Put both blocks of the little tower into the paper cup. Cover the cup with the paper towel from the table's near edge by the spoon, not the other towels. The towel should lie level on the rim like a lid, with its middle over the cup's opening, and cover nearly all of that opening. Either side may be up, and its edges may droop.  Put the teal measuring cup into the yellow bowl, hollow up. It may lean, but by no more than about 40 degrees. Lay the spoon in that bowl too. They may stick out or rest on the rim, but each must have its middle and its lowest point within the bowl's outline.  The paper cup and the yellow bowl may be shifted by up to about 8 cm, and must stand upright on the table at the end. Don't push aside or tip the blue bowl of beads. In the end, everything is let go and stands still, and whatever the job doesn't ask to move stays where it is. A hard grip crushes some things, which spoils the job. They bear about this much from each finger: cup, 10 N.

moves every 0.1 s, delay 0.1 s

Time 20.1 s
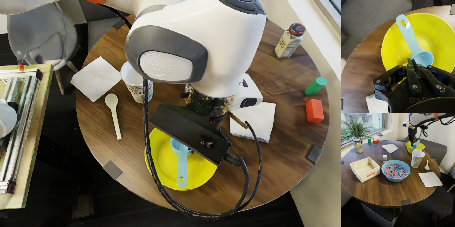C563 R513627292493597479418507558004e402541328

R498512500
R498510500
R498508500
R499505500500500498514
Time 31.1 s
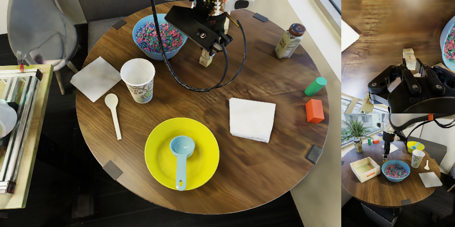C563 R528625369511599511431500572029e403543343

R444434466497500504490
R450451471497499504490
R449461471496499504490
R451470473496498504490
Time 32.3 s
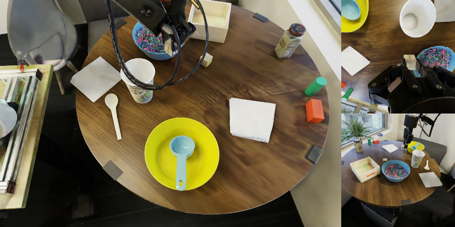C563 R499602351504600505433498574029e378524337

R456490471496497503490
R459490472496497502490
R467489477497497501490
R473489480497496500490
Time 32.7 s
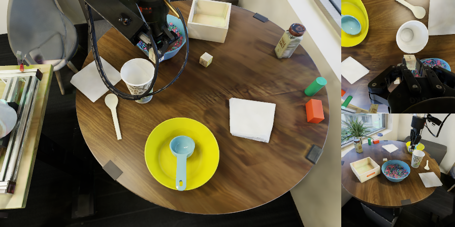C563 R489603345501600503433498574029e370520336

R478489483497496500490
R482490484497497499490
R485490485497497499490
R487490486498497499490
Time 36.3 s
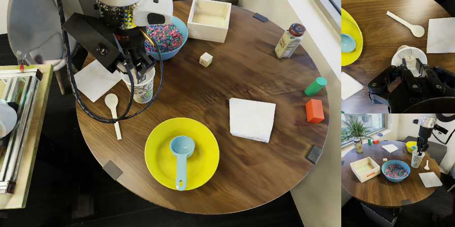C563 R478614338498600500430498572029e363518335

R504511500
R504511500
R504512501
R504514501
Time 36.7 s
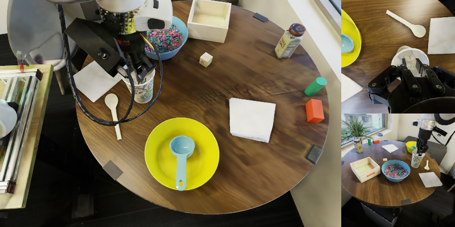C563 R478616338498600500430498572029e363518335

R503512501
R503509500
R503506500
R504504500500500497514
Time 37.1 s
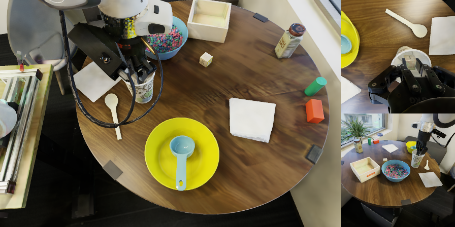C563 R477619338498600500430498572029e364518335

R504503500500500497505
R504503500500500497505
R502503500
R501502500
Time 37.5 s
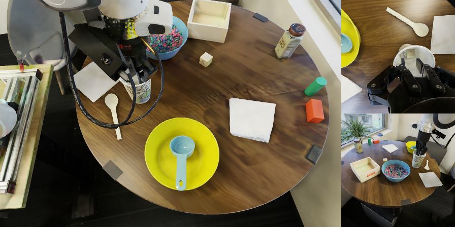C563 R478619338499600500430499572034e364518335

hold
hold
hold
hold
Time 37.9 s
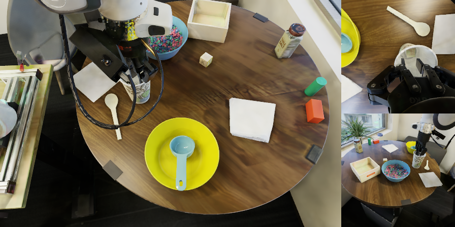C563 R479620338500600500430500572034e364518335

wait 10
R499488500
R499475500
R510468507501500500500
R521464514
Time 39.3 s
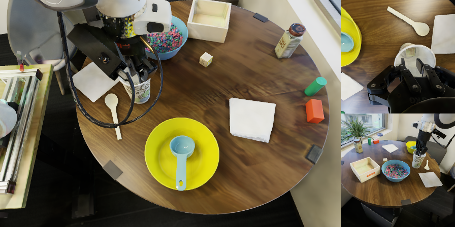C563 R479617338501600500430501572034e363518335

R534477522503499500508
R542492527503499500508
R546506530504499501506
R550514532505500501505
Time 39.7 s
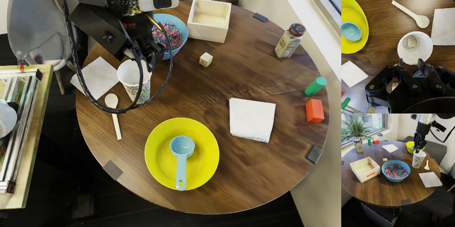C563 R485609342505600500429503570042e364519335

R553516533505500501505
R554515533506500500500
R556513534506500499500
R557512535506500499500
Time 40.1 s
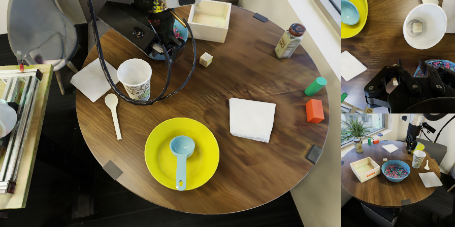C563 R496612349505600502428502569047e375523337

R556511534506500499500
R555511534506499499500
R551511532506500499500
R546510530506500500500
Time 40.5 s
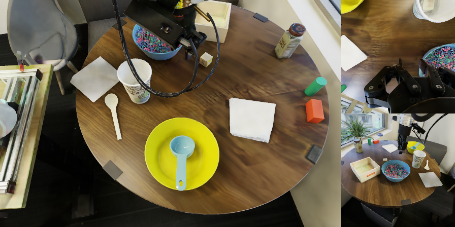C563 R509614356508600505427503568047e386528339

R540509526505500501500
R531508522505500501500
R525507519504500502500
R521506518504500502500
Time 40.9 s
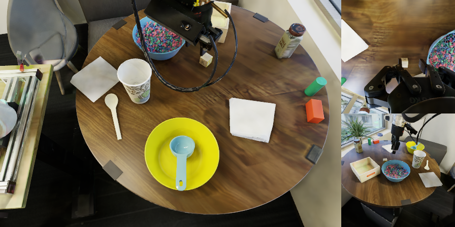C563 R518616361511599507426503568047e393534340

R518505517504501503500
R516506516504501503500
R514507515504501503500
R514507515504500503500
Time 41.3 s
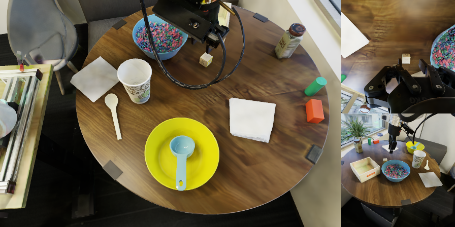C563 R522616364511599508426503568047e397537341

R513507515504500503500
R511507514503500503500
R508507512503500503500
R506506511503500503500
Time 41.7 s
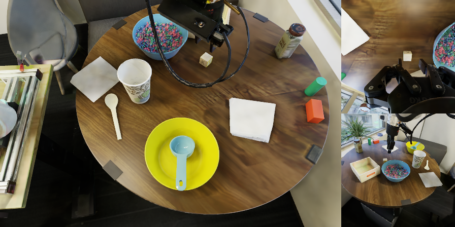C563 R525616365511599508426503567047e399539341

R504506510503501503500
R503506509503501503500
R503506509503501503500
R504505507502500502500
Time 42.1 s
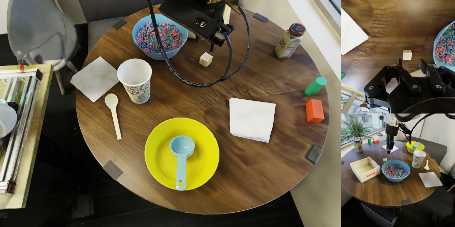C563 R525617366510599509426502568047e400540341

R504503505
R503501502
hold
R500498499
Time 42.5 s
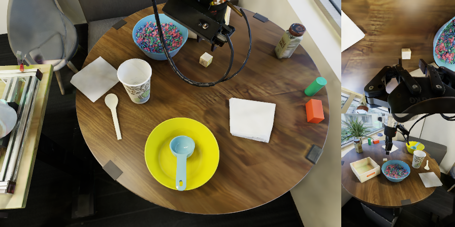C563 R526618368509599511426499568047e402542342

R499498498
R499499498
R498500498
R498500499
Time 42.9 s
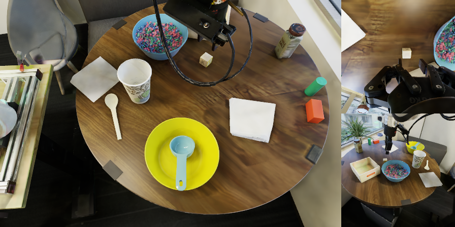C563 R527618368509599511426499568047e402542342

R498500499
R498500499
R498500499
R498500499
R499511501500499500500
R500522502500497500500
R502532503501497500500
R505536504501497499500
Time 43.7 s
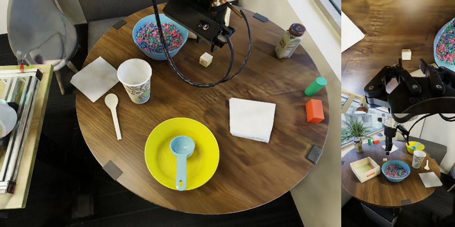C563 R526620368508599510426499567047e403543342

R507535504501497498500
R507527504501497498500
R506521504501498498500
R506516504501498498500
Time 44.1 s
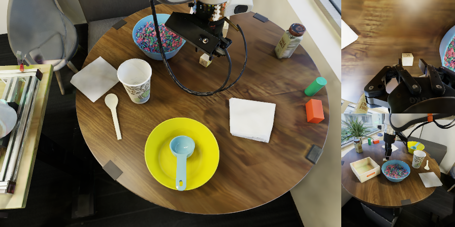C563 R526629368506599510425498566047e405545342

R505514504501499497500
R505513504501499497500
R505512504501499497500
R505512504
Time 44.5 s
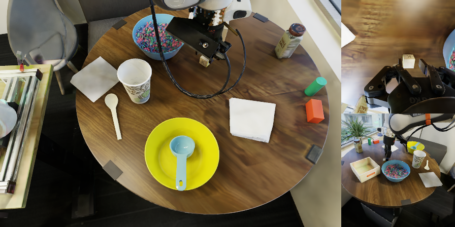C563 R527632368507599510425498566047e406546343

R505512504
R505511504
R504509503
R504507503
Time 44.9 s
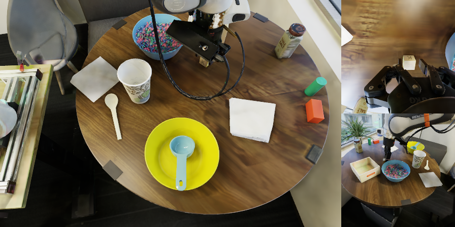C563 R527635369507599510425498566047e406547343

R504505503501499498460
R504504503501499498460
R504504503501499498460
R504504503501499498466
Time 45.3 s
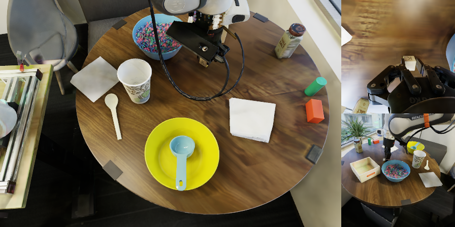C563 R527635369507599510425498566031e406547343

R503504503501499498471
R502504502501499499471
R501504502500499499471
R500504501
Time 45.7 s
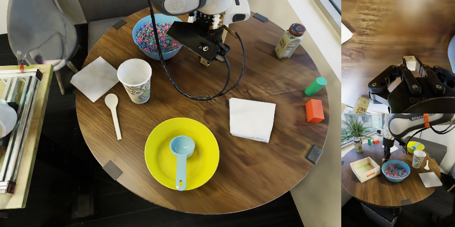C563 R528635369509599511424500565029e406547343

R499504500
R498504499
R498504499
R498504499
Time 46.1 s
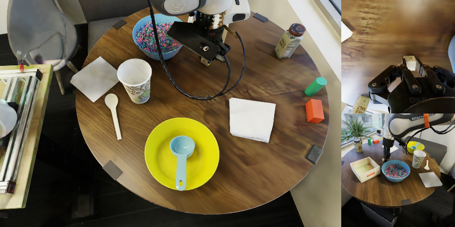C563 R528635370509599511424500565029e406547343

R498504499
R498504499
R498504499
R497491497
R496479496
R489463492
R482448487499500502490
R466438479497500503490
R451435472496500504490
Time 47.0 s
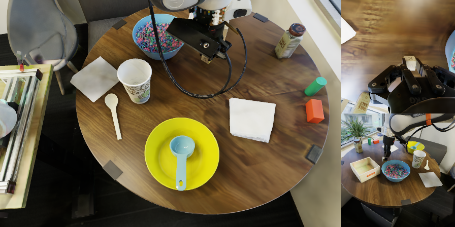C563 R528630369510599512424500565029e404544342

R456451476496500504490
R448454473496500504490
R443457470495500504490
R437454465494500504490
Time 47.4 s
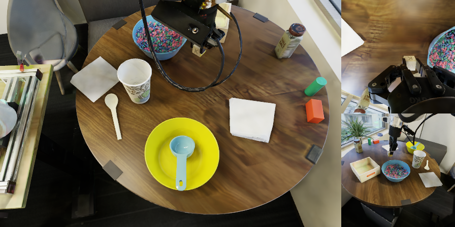C563 R518617363507599510424499565029e395535340

R448461470495500504490
R446457468494500503490
R448463467494500503490
R447466465494500503490
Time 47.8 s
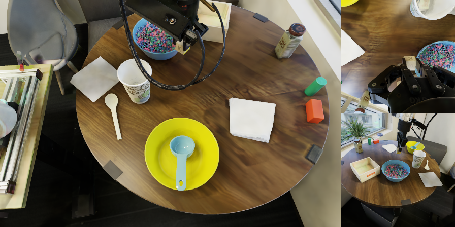C563 R504607357504600508424498565029e383526338

R447468464494500503490
R447475463495501502490
R450482464495501502490
R454487466495501502490
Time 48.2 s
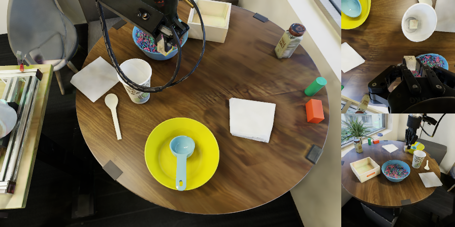C563 R494602350502600506424498565029e374522336

R460489469495500502490
R469489475496500501490
R475489478496500500490
R480490480496501500490
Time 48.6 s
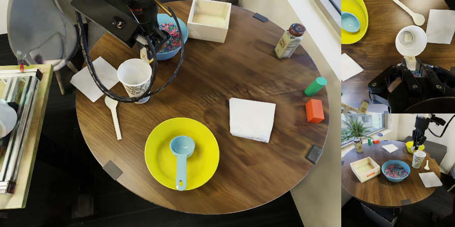C563 R484603345500600504424497565029e366519335

R483490481496501500490
R486490482497501499490
R488490483497501499490
R489489483497501499490
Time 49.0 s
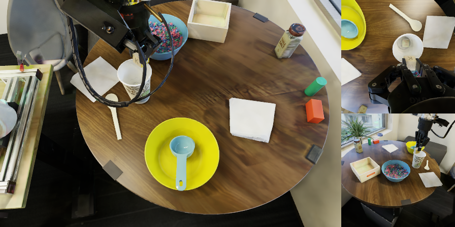C563 R480604343498600503424497565029e362518335

R490489483497500498490
R491488484497500498490
R494488485497500498490
R496487487497501498490
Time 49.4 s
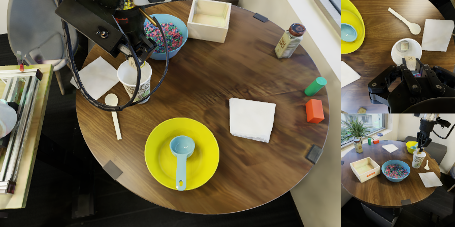C563 R477605341498600503424496565029e361518335

R498486488497501498490
R499486488497501498490
R499486489497501498490
R499487491
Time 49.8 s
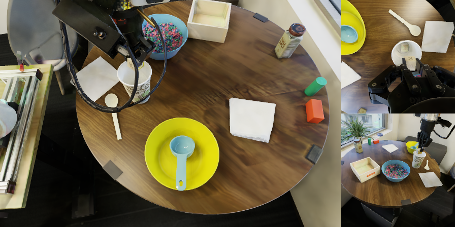C563 R477604340498600502424497565029e360517335

R498491495
R498495498
R498499501
R498502502
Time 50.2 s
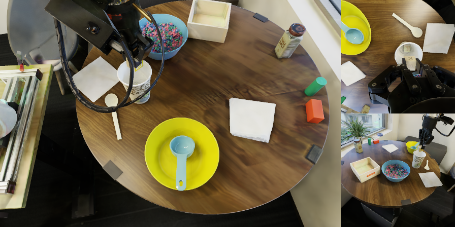C563 R477601337501600500424500565029e358517334

R498503502
R499502501
hold
hold
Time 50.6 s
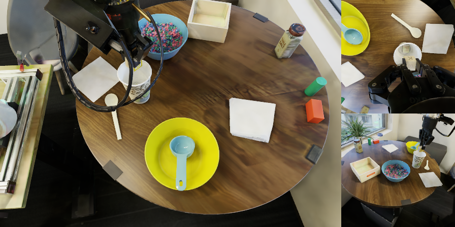C563 R476601338500600500424500565029e358517334

hold
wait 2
R501512500
R501524500
R501533500
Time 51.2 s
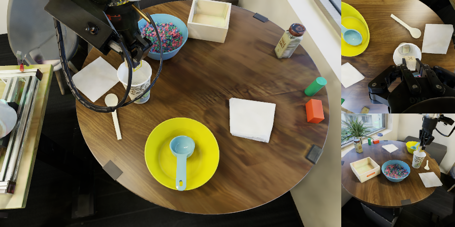C563 R476602338499600500424499565029e358517334

R503535501
R504530500
R504524500
R504519500500500497490
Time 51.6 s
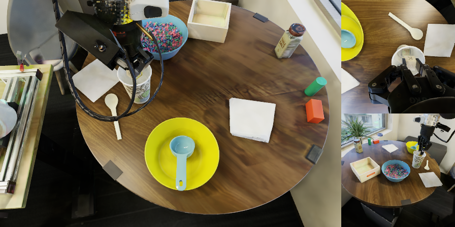C563 R476611338497600500424498565029e360518335

R504516500500500497490
R503511500500500497490
R503510500500500497490
R504510500500500497490
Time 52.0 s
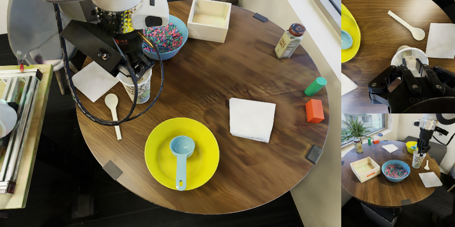C563 R476615338497600500424498565029e361518335

R504511500500500497490
R504512500
R504511500
R504507500
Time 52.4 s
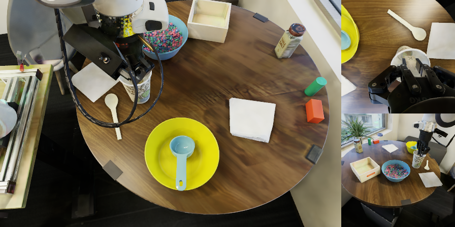C563 R475618338497600500424498565029e362518335

R504504500
R504503500500500497514
R504502500500500497505
R504502500500500497505
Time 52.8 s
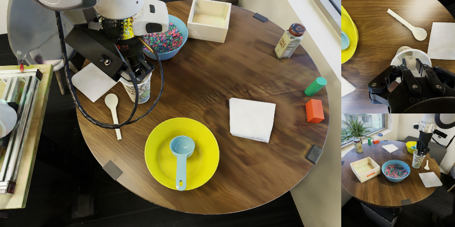C563 R476619338498600500424498565032e362518335

R502502500
hold
hold
hold
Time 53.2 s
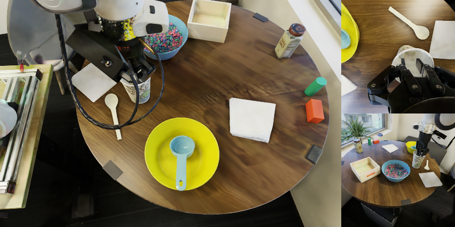C563 R477620338500600500424500565033e362518335

hold
R499498500
R499498500
R499498500
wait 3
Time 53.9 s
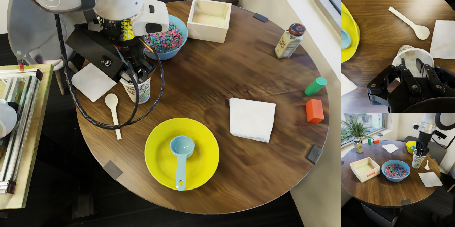C563 R477620338500600500424500565033e362518335

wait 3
R500487500
R500473499
R497461494502494500500
R495453489503488501500
R493459482505481501500
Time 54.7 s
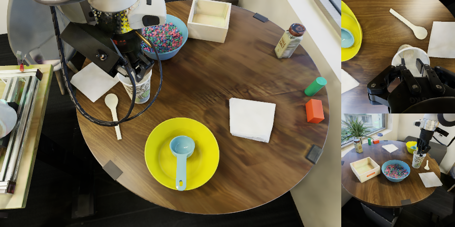C563 R476614338501600500423501564033e359517334

R491468477506476501500
R491481477508474501500
R491490479509472501500
R492498482510472501500
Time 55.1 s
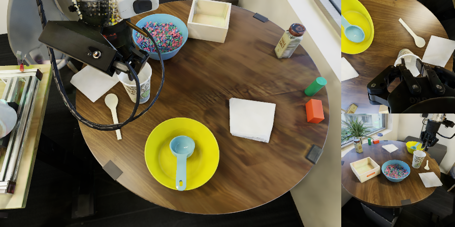C563 R473605330502600502411500546033e354516333

R492503484510471501500
R491509485510471501500
R490513485510471501500
R490518483510472500500
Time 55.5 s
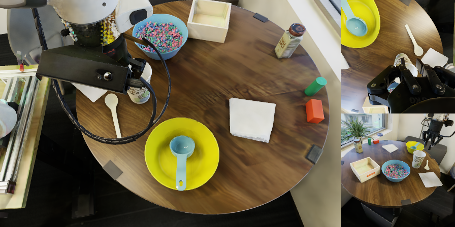C563 R471606323500600508402498521033e353516332

R490522482510472500500
R491524481509474500500
R493524483509477500500
R496521486508481499500
